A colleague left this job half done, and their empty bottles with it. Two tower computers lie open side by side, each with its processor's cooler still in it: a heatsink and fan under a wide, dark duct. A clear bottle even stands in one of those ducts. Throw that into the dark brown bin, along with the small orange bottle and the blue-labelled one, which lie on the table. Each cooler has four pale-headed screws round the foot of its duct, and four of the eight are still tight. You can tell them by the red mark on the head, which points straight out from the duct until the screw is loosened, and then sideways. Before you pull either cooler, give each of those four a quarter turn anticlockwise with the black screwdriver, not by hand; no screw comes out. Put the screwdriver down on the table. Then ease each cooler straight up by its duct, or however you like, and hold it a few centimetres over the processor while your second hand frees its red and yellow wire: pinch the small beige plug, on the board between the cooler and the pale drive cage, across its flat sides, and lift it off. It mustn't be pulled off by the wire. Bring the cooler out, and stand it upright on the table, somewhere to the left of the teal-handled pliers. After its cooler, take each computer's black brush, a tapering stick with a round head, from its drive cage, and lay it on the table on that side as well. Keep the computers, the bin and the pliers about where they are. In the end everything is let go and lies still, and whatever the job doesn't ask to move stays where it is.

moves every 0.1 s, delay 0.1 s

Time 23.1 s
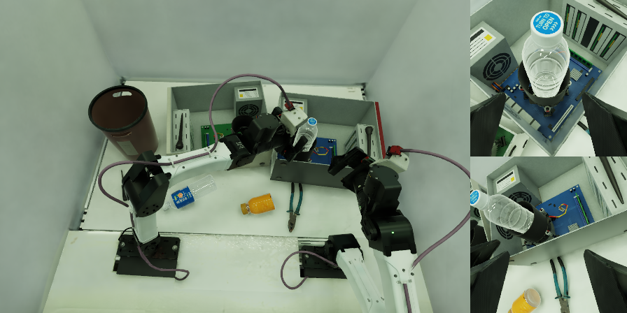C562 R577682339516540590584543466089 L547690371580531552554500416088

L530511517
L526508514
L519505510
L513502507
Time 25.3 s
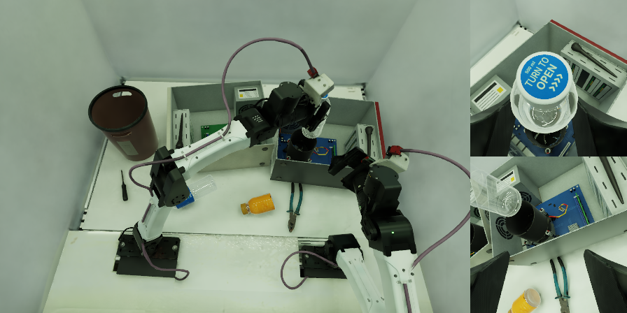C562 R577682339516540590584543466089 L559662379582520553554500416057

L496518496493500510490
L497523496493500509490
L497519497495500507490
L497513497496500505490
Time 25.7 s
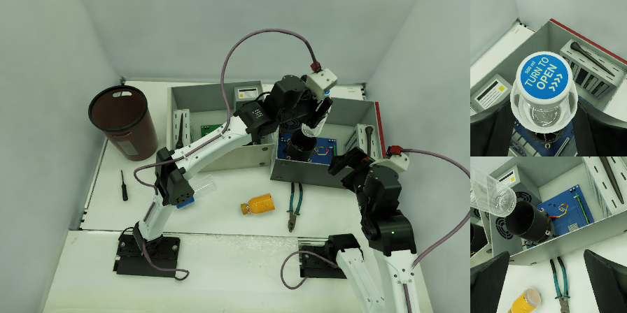C562 R577682339516540590584543466089 L559662379581525552554500416057

L497507497497500503490
L498505498497500503490
L498505498
L499503499
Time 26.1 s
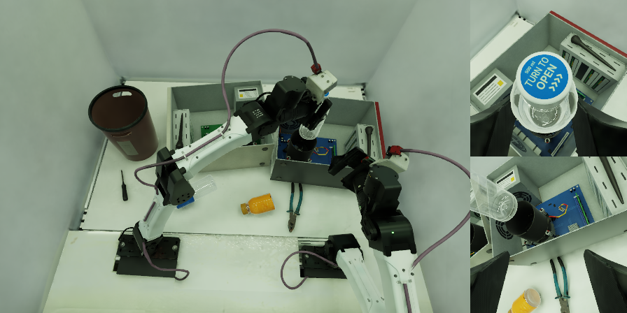C562 R577682339516540590584543466089 L559663379581528552554499416057

L499504499
L499503499
hold
hold
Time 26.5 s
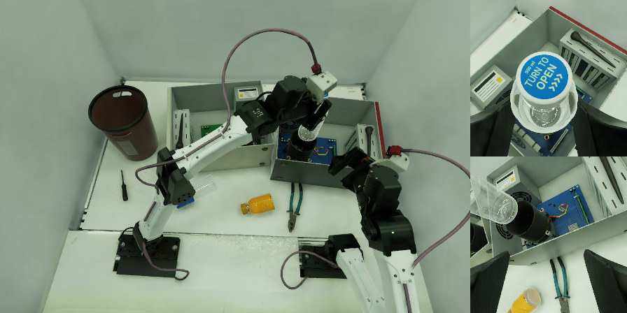C562 R577682339516540590584543466089 L558664378580530551554499416057

hold
L495495503500499499490
L490490505500498500490
L477483509500495500490
L466476512499492501490
L462473513500491500490
L451465517500489499490
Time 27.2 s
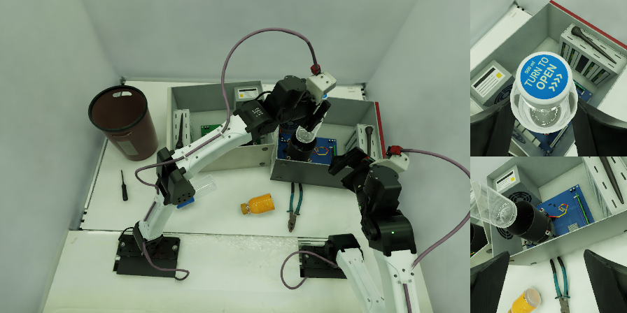C562 R577682339516540590584543466089 L556665378579534551555498417057

L444460518501487498490
L438457518502486498490
L449462513503488498490
L449470511502488499490
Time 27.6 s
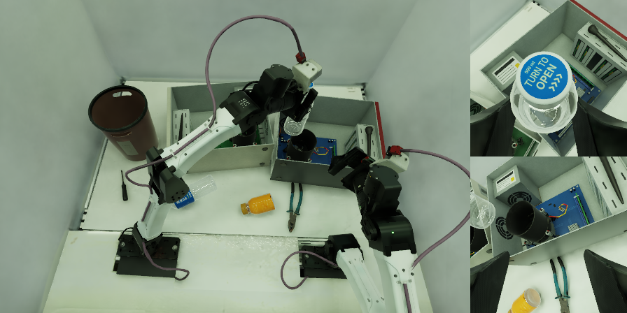C562 R577682339516540590584543466089 L545659383574535557562497422057

L449480512500488501490
L444487514499487502490
L451487514499488502490
L449483512500488501490
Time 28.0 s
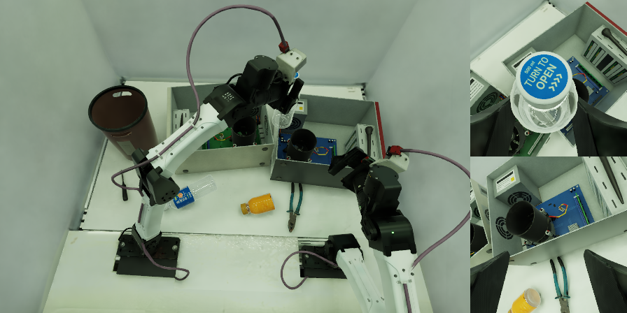C562 R577682339516540590584543466089 L534655387569535563568497427057

L448480510501488500490
L442479510501487500490
L449480508502488500490
L448479509502487500490
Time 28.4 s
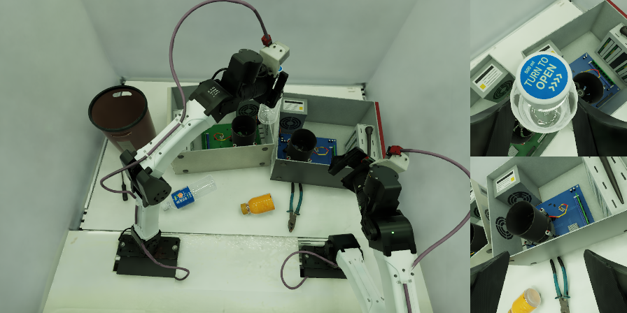C562 R577682339516540590584543466089 L523653390563537568574497433057

L449483508501487500490
L443488510500486501490
L450490508500488501490
L449488507501488501490
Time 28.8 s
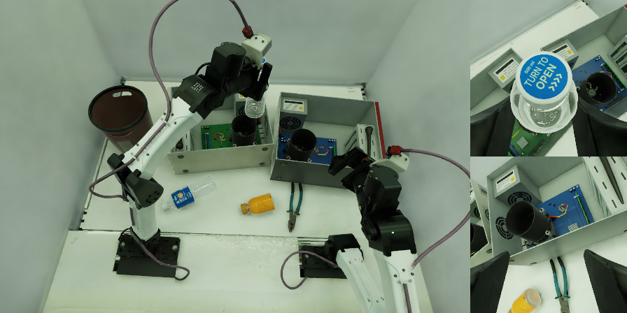C562 R577682339516540590584543466089 L511649393557537574580497440057

L449486505501488501490
L443487506501487501490
L450488505501488501490
L449489504501488501490
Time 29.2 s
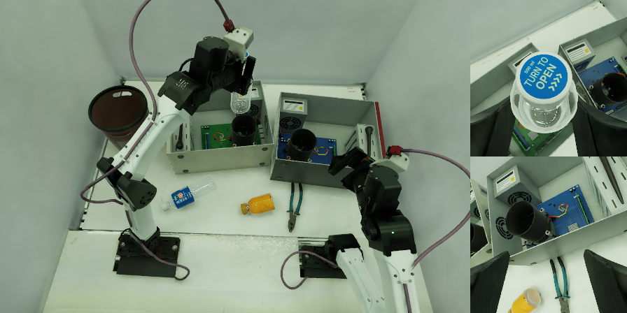C562 R577682339516540590584543466089 L500647396550537578585497447057

L449489503501488501490
L443491505501487501490
L452491503501489501490
L452490502501489501490
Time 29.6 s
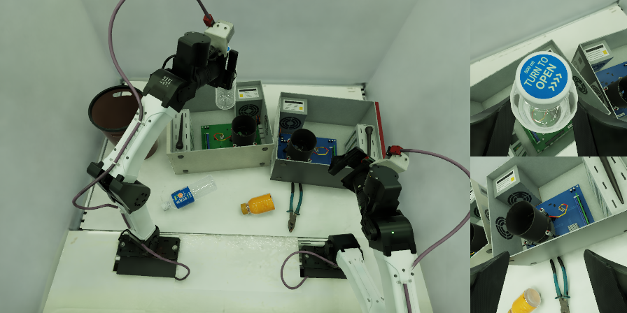C562 R577682339516540590584543466089 L488645399542538583590497456057

L452490501501489501490
L444490502501487501490
L452490500501489501490
L453490498502490501490
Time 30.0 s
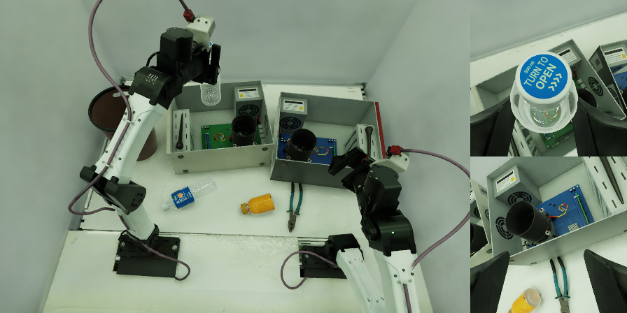C562 R577682339516540590584543466089 L475644401534538586593497465057

L453490497502490501490
L446491500501488501490
L455492499501490501490
L456492497501491502490
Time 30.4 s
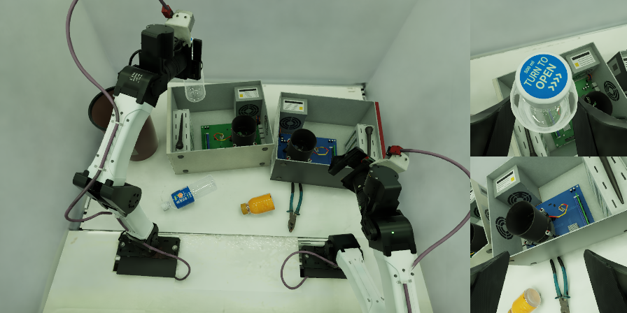C562 R577682339516540590584543466089 L463642403524537589597497475057

L456491496502491502490
L448488496503489501490
L456487495503491501490
L458489494503492502490
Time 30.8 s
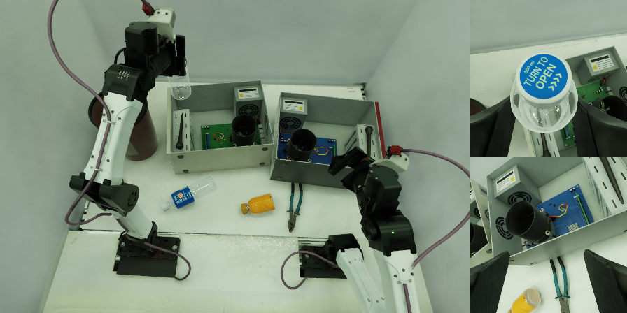C562 R577682339516540590584543466089 L450642405515538591599497485057

L458492495502492502490
L451492496502490502490
L458492495502492503490
L459492493502492503490
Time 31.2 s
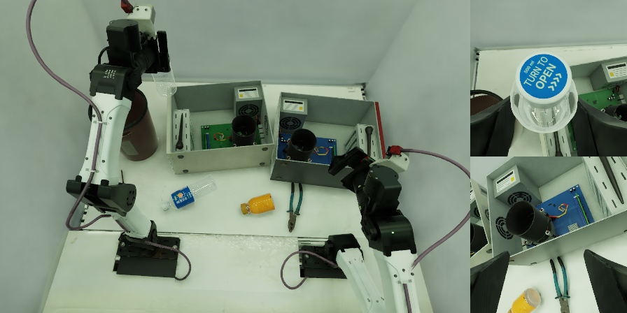C562 R577682339516540590584543466089 L438641407507537593600496494057

L459491493502492503490
L451490493503491503490
L459490493503492503490
L460489493503492503490
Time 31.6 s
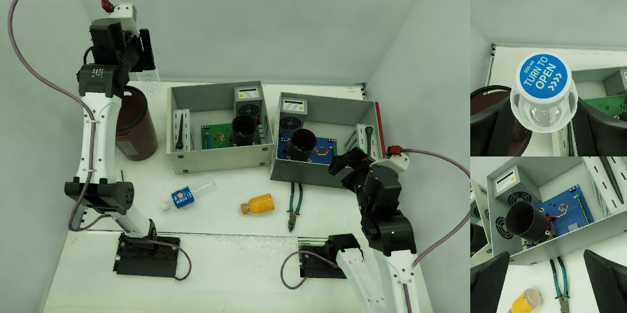C562 R577682339516540590584543466089 L426641407498537593600497504057

L460489494503492503490
L452488495504491503490
L459489495504492503490
L461491497504493503490
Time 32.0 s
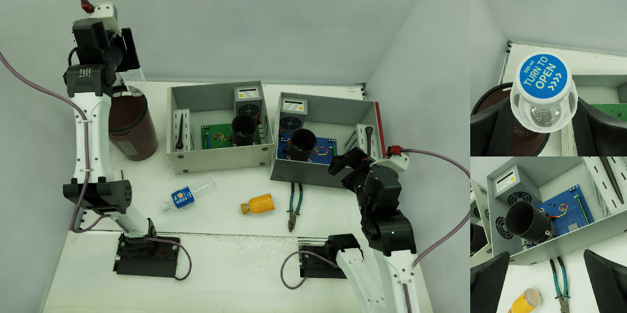C562 R577682339516540590584543466089 L414641407489537592599496513057

L462494499504493503490
L456496500505492504490
L457510501504492504490
L464524502503493504490
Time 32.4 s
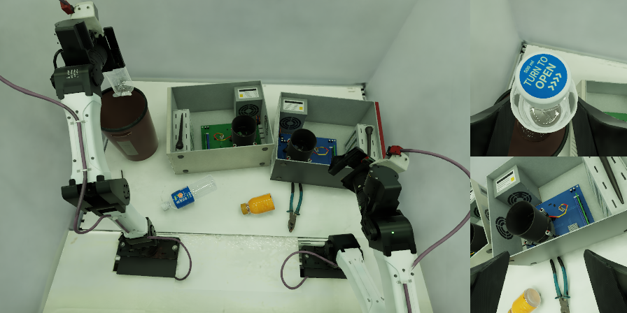C562 R577682339516540590584543466089 L403641406481536592598496521057

L476521500503496504490
L485515498506498504490
L490509497510499505490
L492510495510499505490
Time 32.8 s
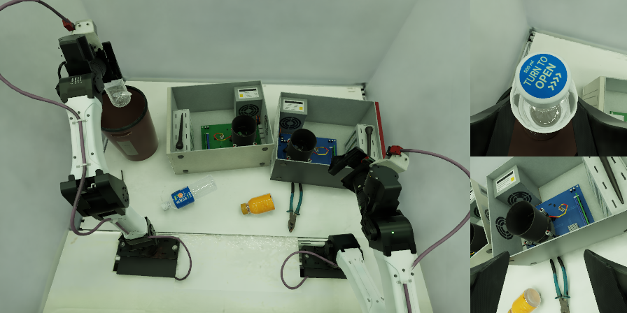C562 R577682339516540590584543466089 L397656408478541588597496526057

L492514496509499505490
L491516500509499505490
L491517500509499505490
L491515499508499505490
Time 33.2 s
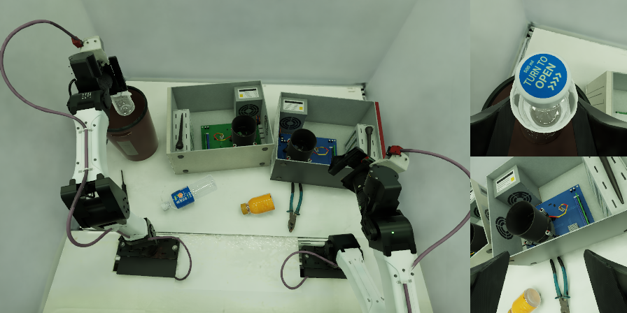C562 R577682339516540590584543466089 L397668407478540589597496526057

L491507499509499505490
L491500499509499505490
L492496498509499505490
L492495498508499505490
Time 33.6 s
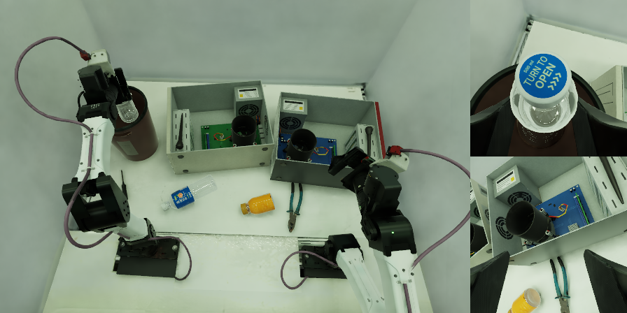C562 R577682339516540590584543466089 L397677407478539589597496526057

L492493497507499505490
L492493497506499505490
L492493496506499505490
L492495495505499504490
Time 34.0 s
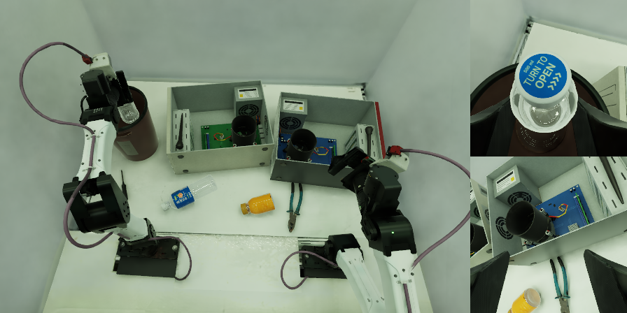C562 R577682339516540590584543466089 L397680408478537590597496525057

L492497495505499504490
L492495495505499504490
L492492495505499504490
L493489495505499504490
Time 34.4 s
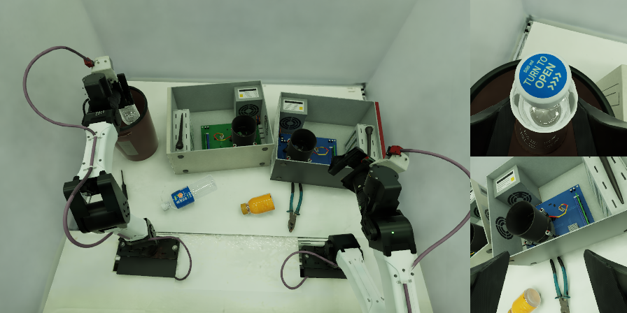C562 R577682339516540590584543466089 L397683408478537590597496525057

L493487495505499504524
L493488494504499504524
L493489494504499504519
L494491494503499503500
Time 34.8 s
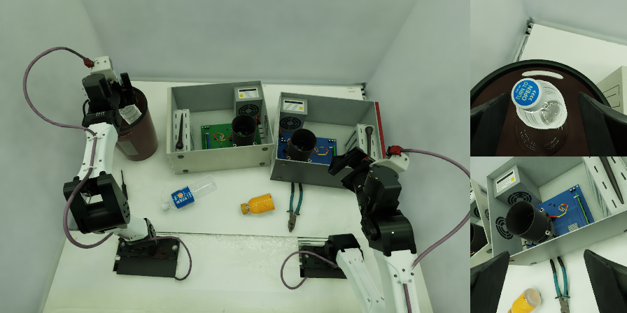C562 R577682339516540590584543466089 L396681408477535591597497526079

L496495497502499502500
L498500499
L499504500
L499505500
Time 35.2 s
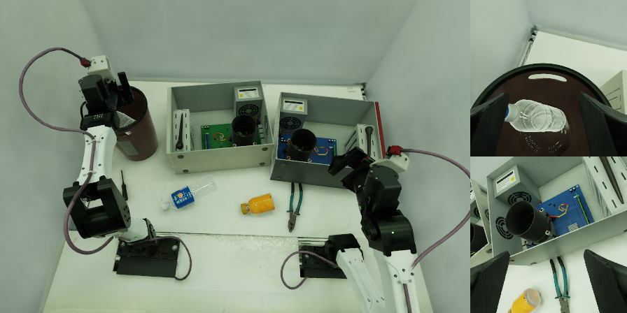C562 R577682339516540590584543466089 L395678407476531592597498526080

L499504500
L499503500
L499503500
L499503500
